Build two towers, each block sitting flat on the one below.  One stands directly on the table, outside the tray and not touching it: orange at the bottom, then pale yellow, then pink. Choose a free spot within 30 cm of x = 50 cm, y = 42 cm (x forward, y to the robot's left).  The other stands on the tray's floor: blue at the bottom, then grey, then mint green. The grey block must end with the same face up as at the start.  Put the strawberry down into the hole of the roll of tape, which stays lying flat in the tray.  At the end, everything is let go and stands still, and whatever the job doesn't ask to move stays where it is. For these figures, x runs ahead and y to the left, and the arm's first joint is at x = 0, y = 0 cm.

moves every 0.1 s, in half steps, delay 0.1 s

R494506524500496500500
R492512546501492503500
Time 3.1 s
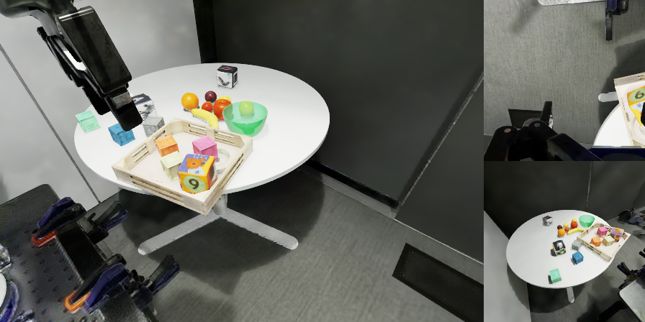C541 R467535314522597492433521572084e353448257

R479524591501480503500
R473534627502470505500
R463548656502458510500
R460556670502452512500
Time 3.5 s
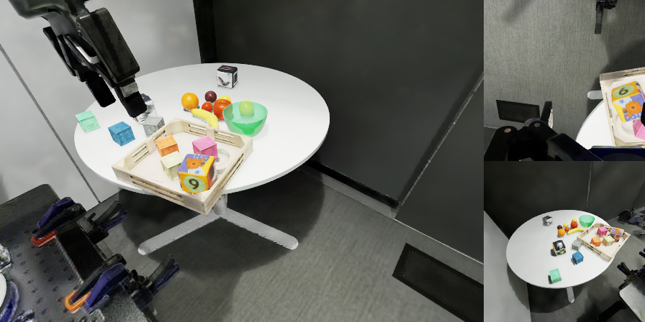C541 R464537326522597495426520564084e358446256

R460560674500442515500
R464560676498436516500
R467564677496432516500
R469570678495428517500
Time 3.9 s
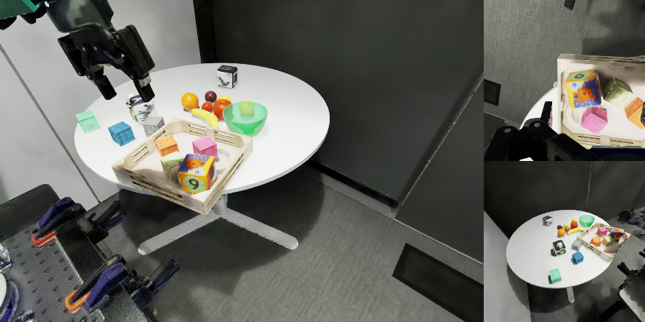C541 R455545349518598502409515539084e372439263

R470580676493428517500
R473588675493426517500
R475600669492430514500
R479608665490432513500
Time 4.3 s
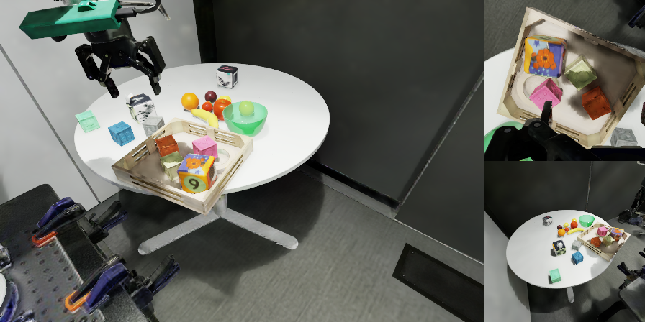C541 R448556372509599505400509503084e387435281

R483618649491438511500
R486624637492444510500
R490628613494454508500
R494628593495460507500
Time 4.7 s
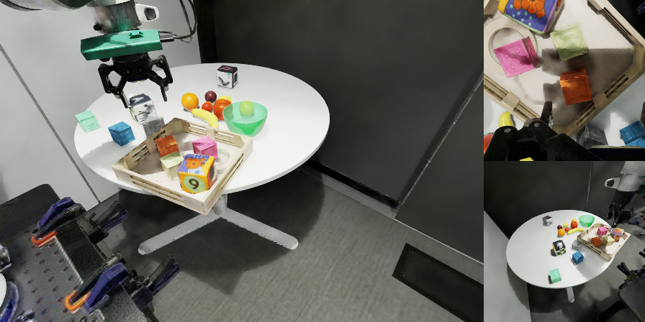C541 R443571391504600502404504472084e398437304

R500610563498470506500
R503590540498478506500
R506554528500488504500
R506524522503494503500
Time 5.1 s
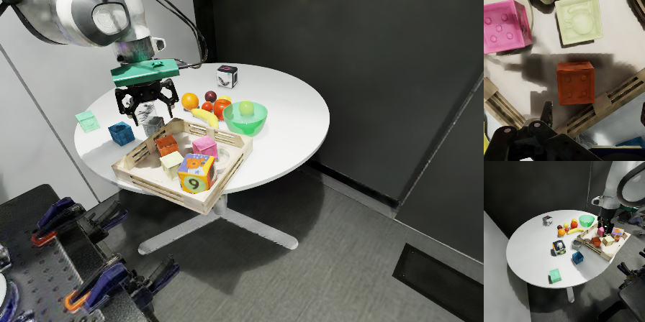C541 R442588398501600498409500458084e404444320

R506504522
R505496519
R504494517
R505496515
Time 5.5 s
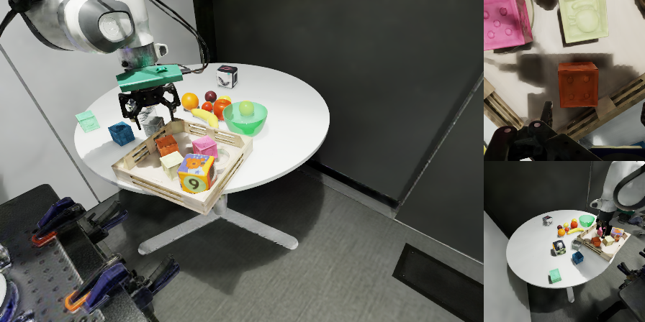C541 R442590399501600498410500456084e405446322

R504498512
R503500508
R503502503
hold
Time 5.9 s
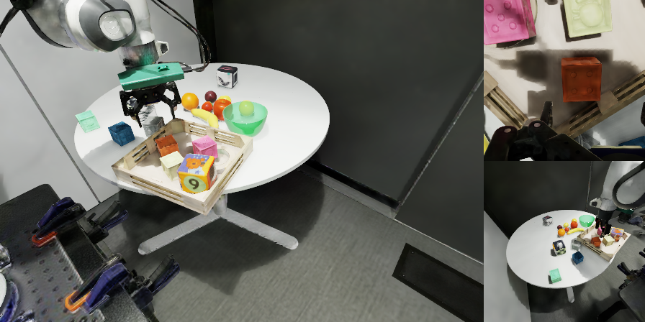C541 R442589400500600500410500456084e405446322

hold
hold
hold
hold
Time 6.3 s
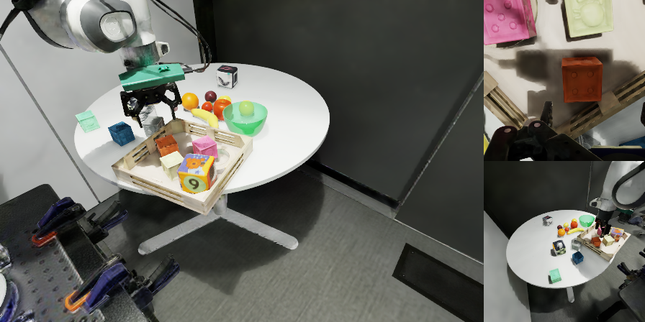C541 R442590400500600500410500456084e406446323

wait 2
R509518504500496500500
R517540507500494500500
R519566506500492500500
R517584505500490500500
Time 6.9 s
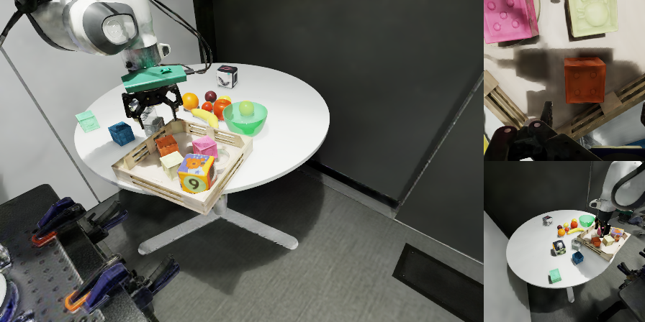C541 R443592401500600500411500455084e407447324

R511588505498492499500
R506584507
R505570509
R504558510
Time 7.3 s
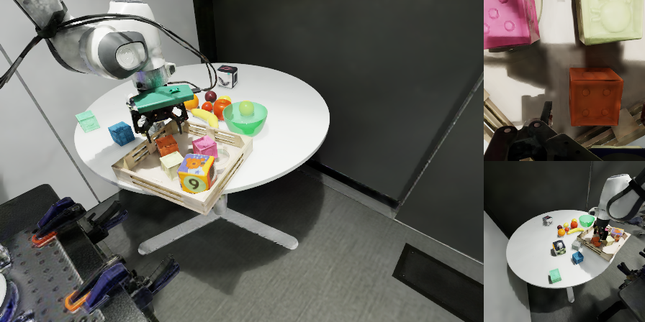C541 R445604401500600500412500452084e411453331

R504542506
R502530501
R501516498
R501506498
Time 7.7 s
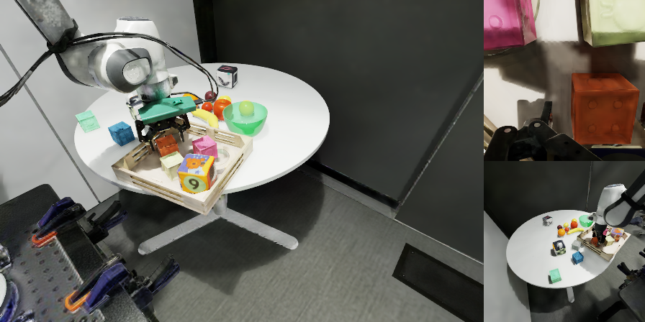C541 R445611401500600500412499452084e413457336

R502500501501498498460
R502496501501498498460
R503496499501498498460
R501498498500498500460
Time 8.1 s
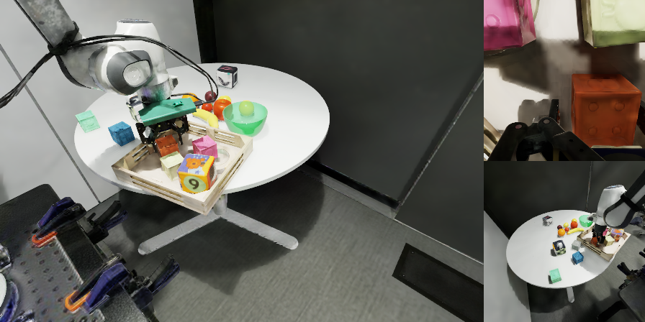C541 R445612401500600500412500452068e413458336

R502498496500498500460
R502498496500498500460
R502498496498498499460
R502498496498498499460
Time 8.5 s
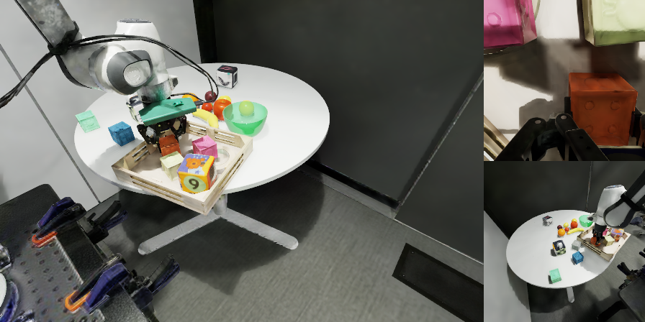C541 R445611401500600500413500451048e413458336

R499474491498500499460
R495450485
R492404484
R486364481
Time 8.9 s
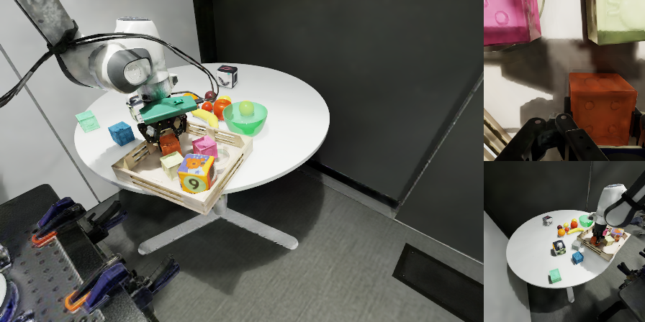C541 R446610402500600501413501451048e413456334

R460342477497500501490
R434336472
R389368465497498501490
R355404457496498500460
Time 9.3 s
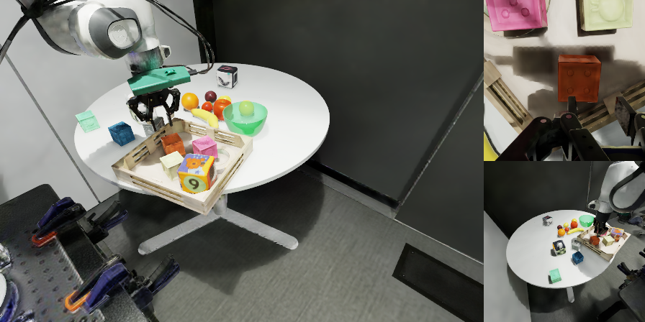C541 R442590403501600502414501449037e407447324

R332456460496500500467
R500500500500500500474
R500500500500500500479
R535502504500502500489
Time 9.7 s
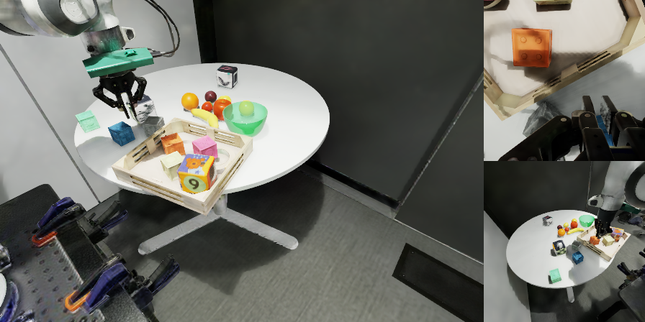C541 R426582401501600502415501447007e399441315

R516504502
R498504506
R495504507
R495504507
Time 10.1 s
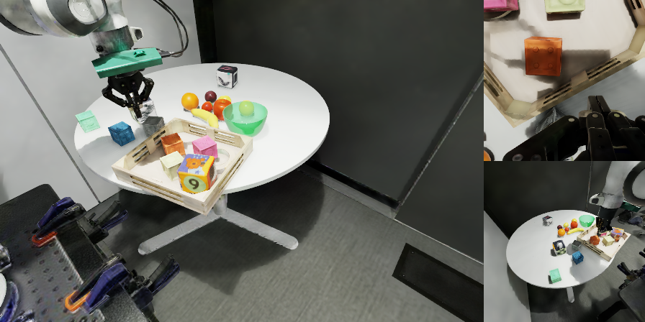C541 R430582401501600502415502448000e400441315

R521510513500500500540
R547516517497500501540
R586530523497502501540
R616544522495504502540
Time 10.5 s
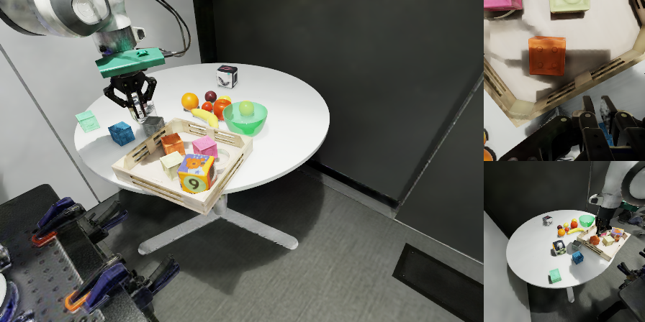C541 R433582402501600502415502447016e402442317

R604556515495504502540
R579564509495502502540
R541550506495500502540
R514530508497500501539
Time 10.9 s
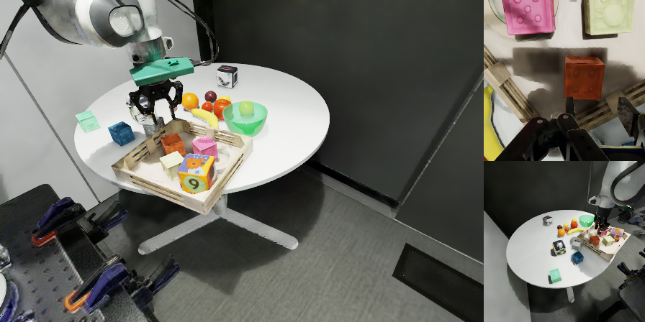C541 R447589403500600500414501449050e408447323

R504510510500500500530
R502500510502500501522
R501496507502500501513
R500496504500500500505
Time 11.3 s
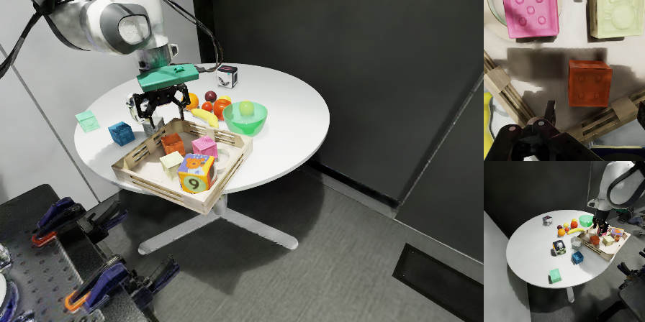C541 R448592403500600499414500449082e410449326

hold
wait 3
R497528503
R497554507
R499582508500502500500
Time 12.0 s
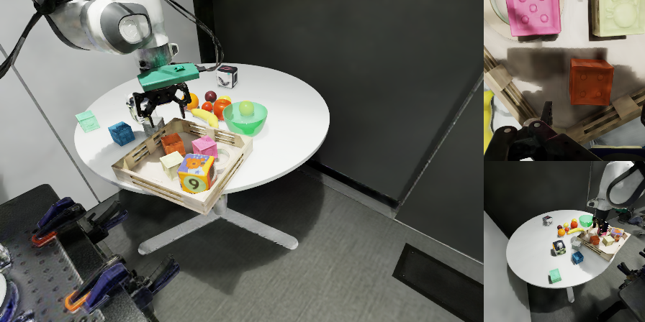C541 R448592404500600499414500448084e410450327

R502598512
R504596510
R506586511
R505564509
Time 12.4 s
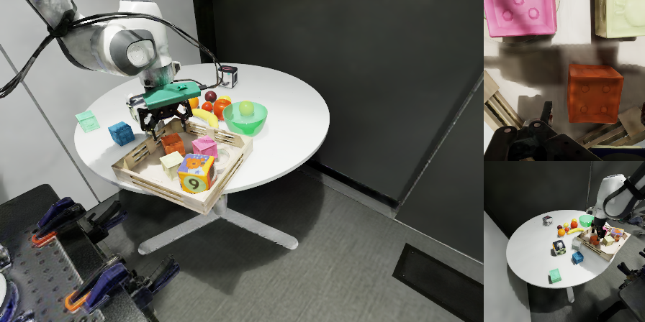C541 R448605404499600499414499448084e413455333

R504546506
R505526504
R505512504
R505502504502504496460
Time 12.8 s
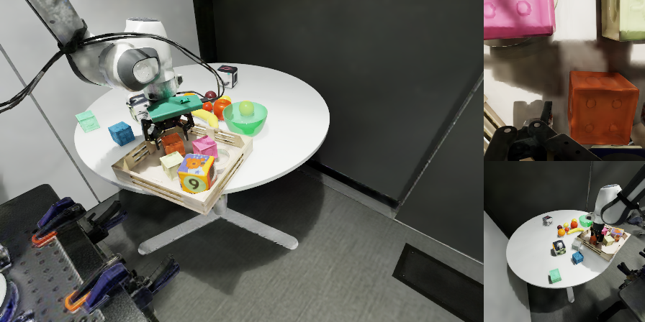C541 R447612404499600499414498448084e416460337

R505500504502504496460
R506500502501502498460
R504500500501502498460
R503500499501502498460
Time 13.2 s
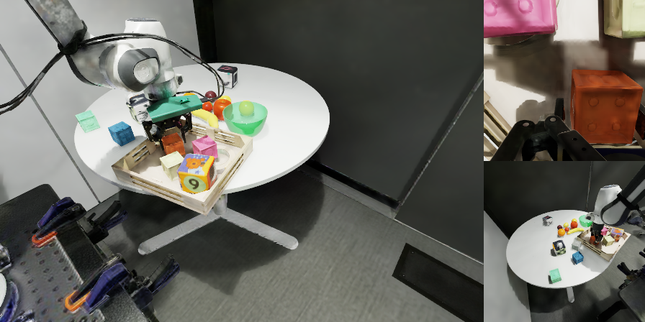C541 R448612405500600500414499449059e416460337

R503502499500500500460
R501502498500500500460
R501502498500500500460
R499476493500500500460
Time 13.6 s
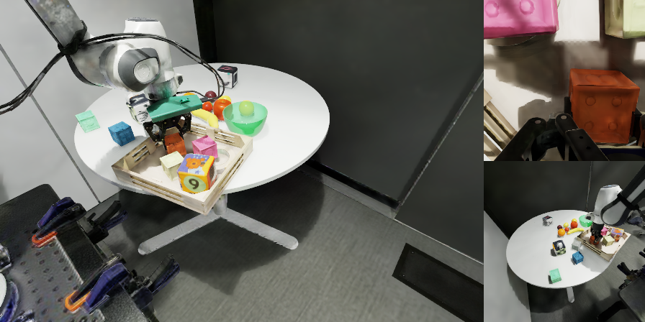C541 R448612405500600500414500449048e416460337

R495450487
R491404485
R484360482
R453338472
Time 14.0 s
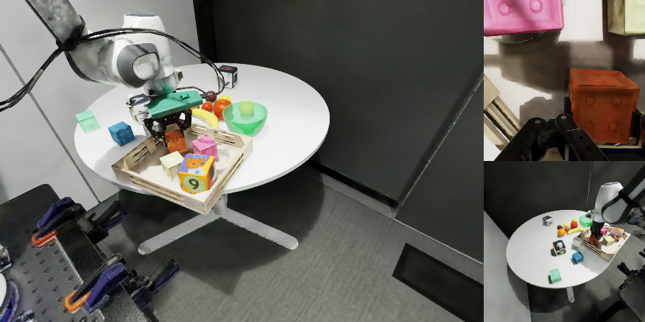C541 R449607406501600501414501450048e414457335

R423332461497498503490
R377362447497496503490
R340394436497496503490
R320442434494496504490
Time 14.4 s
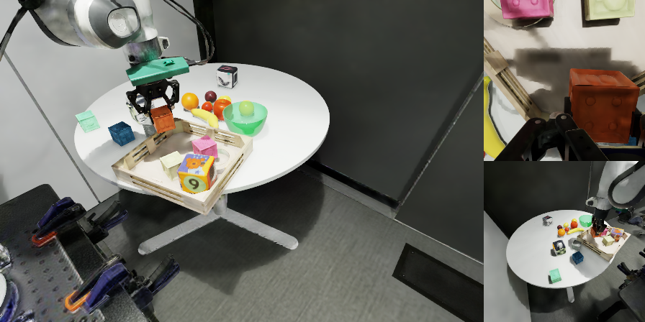C541 R441587406501600502414502449048e406446323

R313476435494496504490
R337522439495498502490
R363556445
R409590458
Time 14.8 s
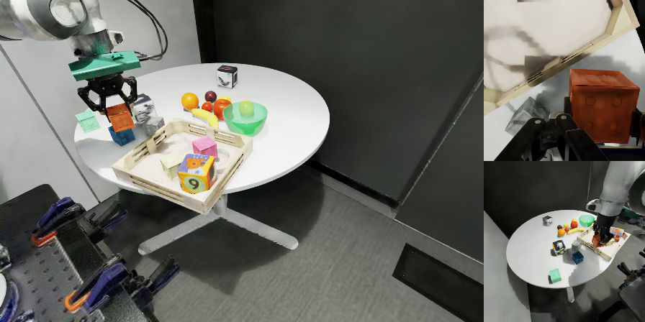C541 R415585400500600500415501447048e397441316

R444614468499498502490
R474618480
R489614489
R499592493
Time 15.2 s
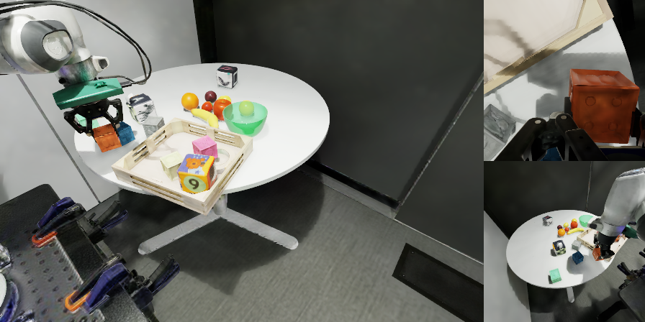C541 R405599395500600501416501447048e397445323

R500568496
R499538502
R498516504
R500502506
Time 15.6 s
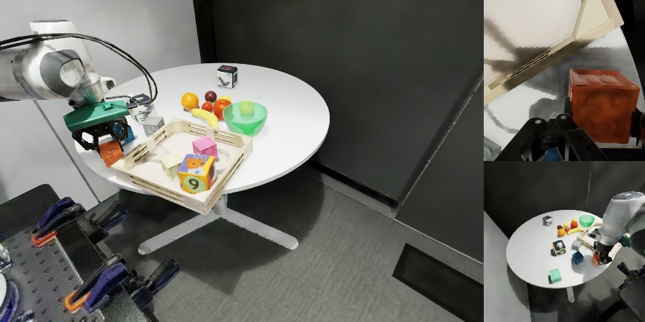C541 R405610394499600500415499447048e400450331

R500496504
R500496504
hold
hold
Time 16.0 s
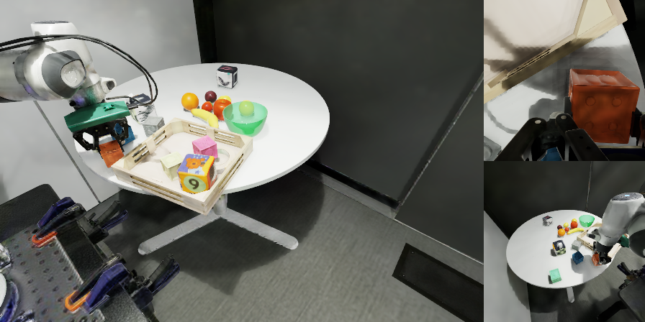C541 R405610394499600500415500447048e400451332

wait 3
R499506502
R500512506
R500518506
R498522506
R498522504
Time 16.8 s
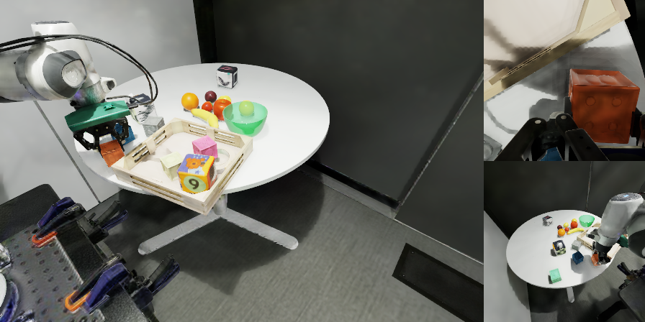C541 R405610395500600500416500446048e400451333

R498520504
R498514504
R498510504
R498508504502500501536
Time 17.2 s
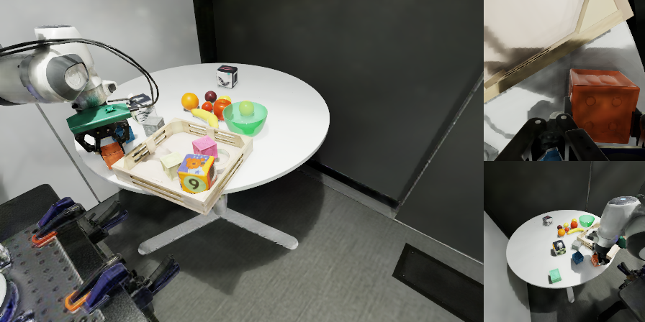C541 R405612395500600499416499446048e400453334

R500508504502500501536
R500508504502500501536
R501508503500500500529
R499482497500500500521
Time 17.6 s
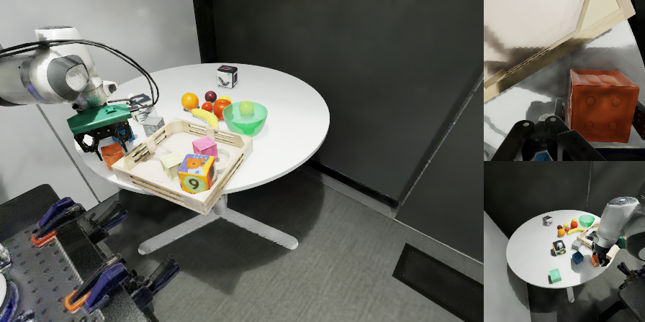C541 R405613395500600500416500446068e400453335

R499456493500500500512
R511414489
R523378481
R563364459497496501500
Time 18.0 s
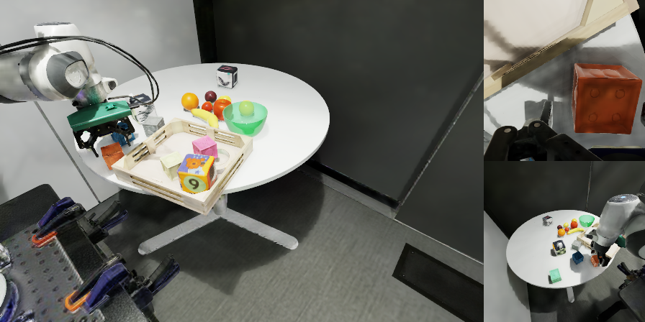C541 R405609397500600501415501447084e400451332

R597362439497492501500
R629384419496490500500
R644406410495490502500
R647432407497490503500
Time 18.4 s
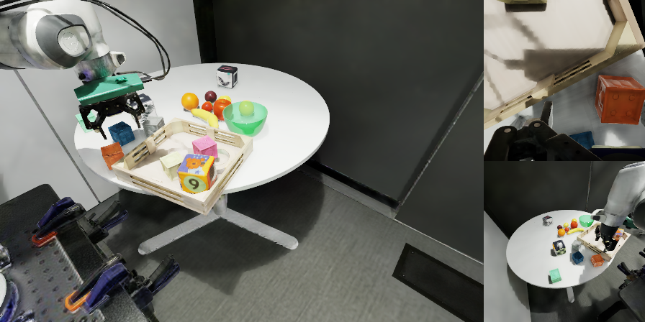C541 R421592394502600502417502445084e401443318

R647450412496490505500
R632480427496490505500
R617502443496490505500
R570526462497492507500
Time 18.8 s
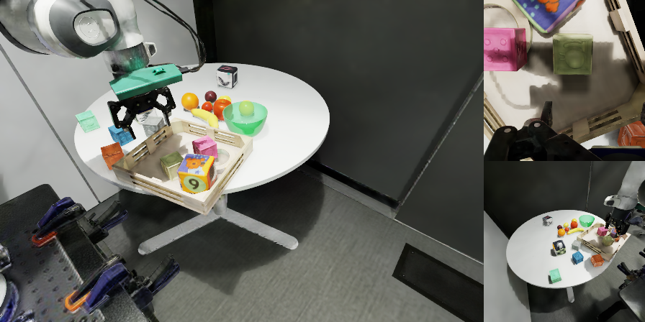C541 R446586383503600501419503442084e404440311

R531544478497494507500
R503540493499496508500
R493528501500496506500
R494512504
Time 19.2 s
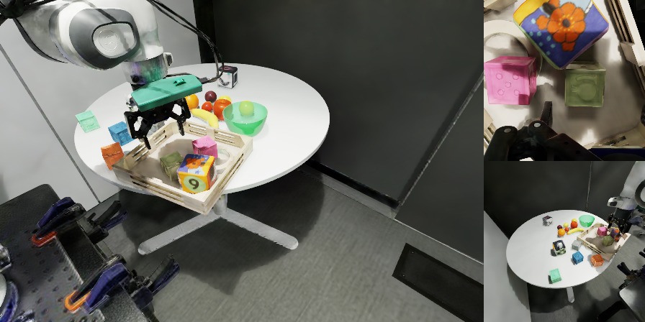C541 R453591379502600499420501440084e408442312

R496502505
R496496505
R495496502
R493498501
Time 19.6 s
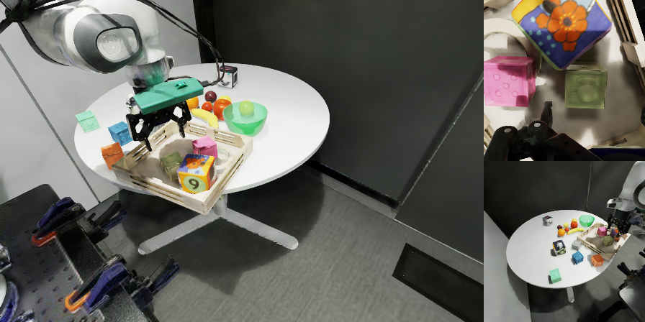C541 R453592379501600499420500440084e409442314

R494498500
R496498500
R496498498
R499498497
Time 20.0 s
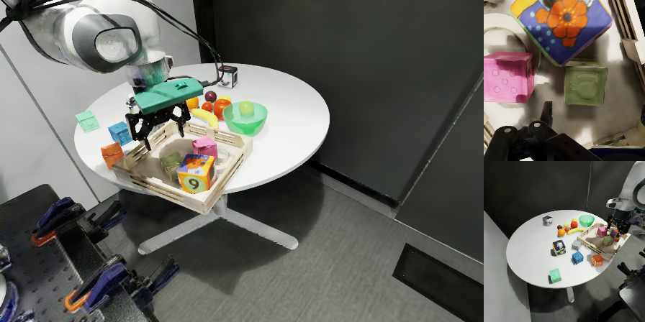C541 R452592380500600500421500439084e409442314

R500498496
R500498496
hold
hold
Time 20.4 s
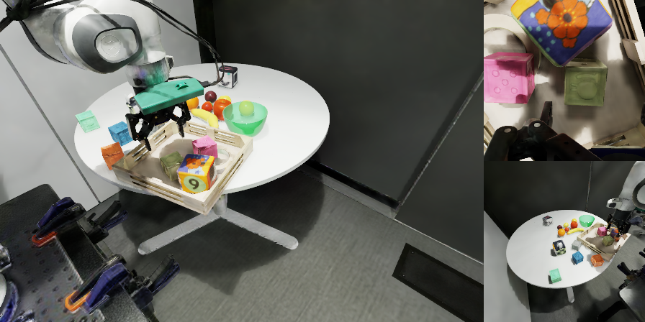C541 R452592379500600500421500439084e410443314

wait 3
R501520503
R504544506
R505566509
R508584512
R511588515
R515586517
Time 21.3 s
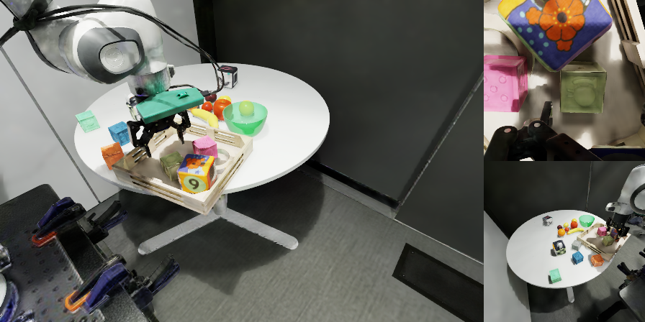C541 R451598379498600499421498439084e412445317

R516576518
R517566516
R516552513
R514542508502500494500
